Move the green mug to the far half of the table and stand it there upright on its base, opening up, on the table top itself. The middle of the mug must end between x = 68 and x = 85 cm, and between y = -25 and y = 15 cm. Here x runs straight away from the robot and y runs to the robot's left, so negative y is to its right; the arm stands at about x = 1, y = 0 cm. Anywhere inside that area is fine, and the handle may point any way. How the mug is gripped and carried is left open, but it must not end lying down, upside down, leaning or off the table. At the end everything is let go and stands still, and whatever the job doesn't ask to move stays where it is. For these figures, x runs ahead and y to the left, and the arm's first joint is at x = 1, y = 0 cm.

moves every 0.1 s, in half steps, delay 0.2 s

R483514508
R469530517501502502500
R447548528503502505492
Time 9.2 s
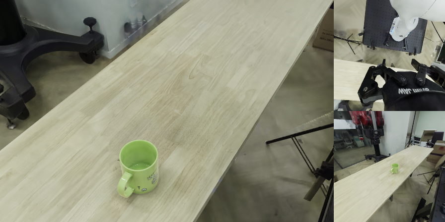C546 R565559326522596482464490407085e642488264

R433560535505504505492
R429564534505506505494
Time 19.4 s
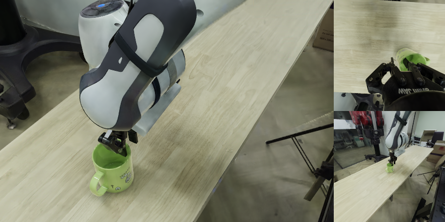C546 R478650364503600500452502412036e547506315

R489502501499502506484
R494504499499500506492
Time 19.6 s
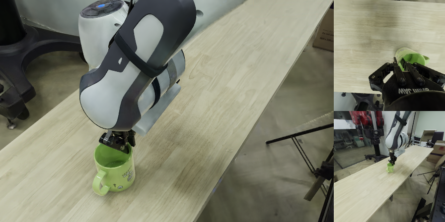C546 R477650365503600500452502412013e547506315

R499506498499500504494
R499506498499500504494
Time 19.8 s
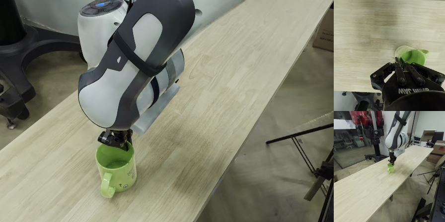C546 R477649365502600500452501412007e547506315

R499506498499500504494
R499506498
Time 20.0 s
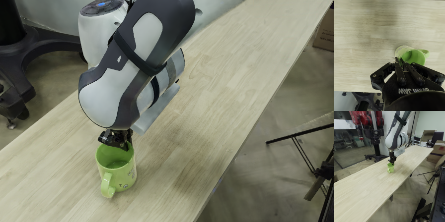C546 R477649365502600500451501413007e547506315

R499504496
R499504496
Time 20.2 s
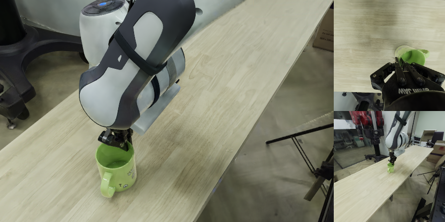C546 R477650365501600500451500413007e547506315

R499504496
R500504494
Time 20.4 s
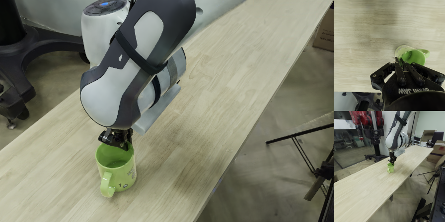C546 R477650365500600500451500413007e547506316

R501504494
R501504494
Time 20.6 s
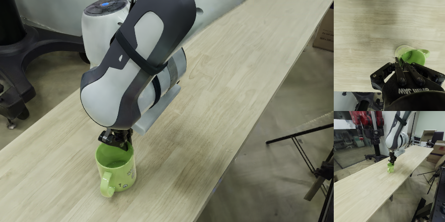C546 R476650365500600500451500413007e547506316

R501504494
R501504494
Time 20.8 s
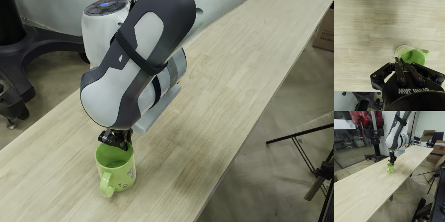C546 R476650365500600500451500413007e547506316

R501504494
R501504494
R501504494
R501504494
R501504494
R501504494
R501504494
R501504494
R501492494
R501478496
R489456501
R480434507
R455426522
R437420536
R431424542
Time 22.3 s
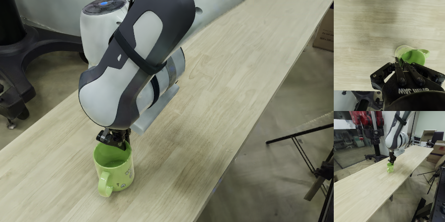C546 R474649366499600500451500413007e547506316

R423442551
R418464555500500494494
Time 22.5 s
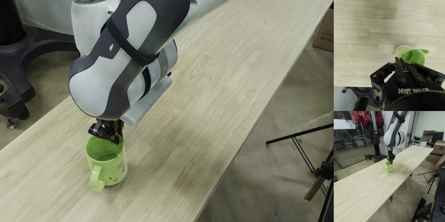C546 R471646367498600500452499412007e547506315

R417480559500502494494
R416496561500502494494
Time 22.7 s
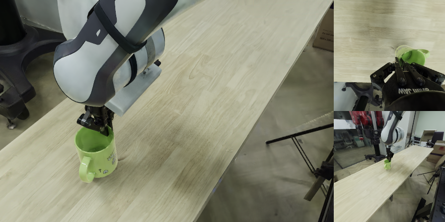C546 R464641370497600500452499412007e546507316

R421504558500502494494
R436500550500502494494
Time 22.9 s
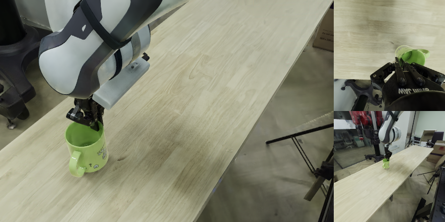C546 R459641373498600500453499412007e543512318

R448504540500504494494
R457502532500504494494
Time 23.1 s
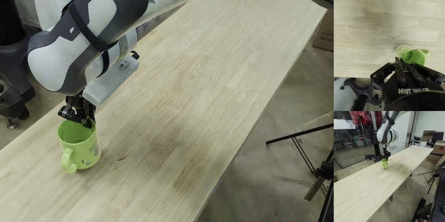C546 R454643377498600500453499412007e541517319

R466496526500504494494
R476494521499502496494
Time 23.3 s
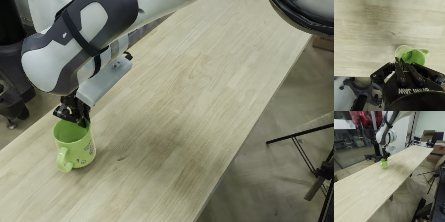C546 R451645378498600500453499412007e539521321

R484492514
R489486512499502496494
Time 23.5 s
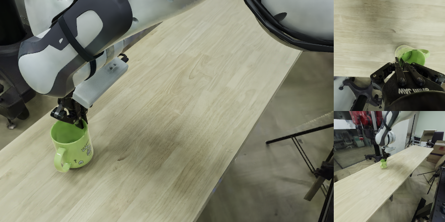C546 R449647380498600500453499412007e537525322

R492484508500502494494
R494486507500502494494
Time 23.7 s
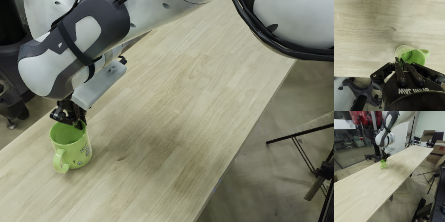C546 R447649381498600500453499412007e537528322

R497492505500502494494
R497496505
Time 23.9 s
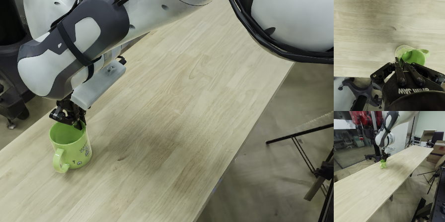C546 R447650381498600500453499412007e536529323

R497500505
R497504505
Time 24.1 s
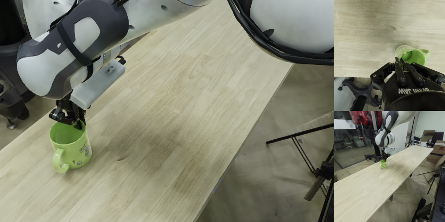C546 R447650381498600500453499412007e536529323

R497504505
R499504506
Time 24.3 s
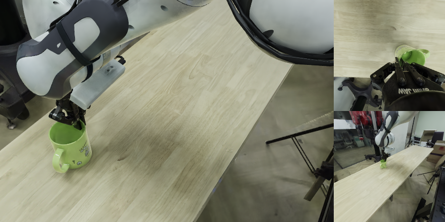C546 R447650381498600500453499412007e536529323

R499504506
R499504506
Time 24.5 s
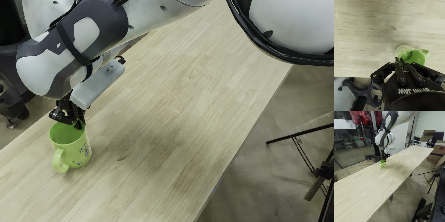C546 R447650381498600500453499412007e536529323

R499504506
R499504504
R499504504
R499504504
R499504504
R499504504
R499504504
R499504504
R499504504
R499502504499502496538
R499500504499502496538
R499498506499502496535
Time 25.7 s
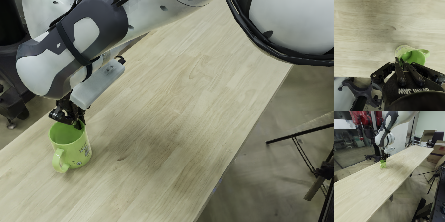C546 R447650381498600500453499412007e536529323

R499488506501502496526
R497476505501502496517
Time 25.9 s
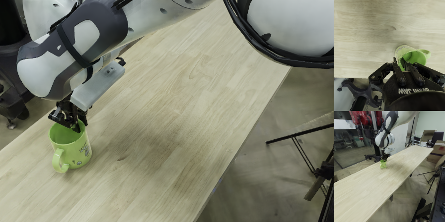C546 R447651381499600499453499412023e536530323

R499466504501502496508
R499440504
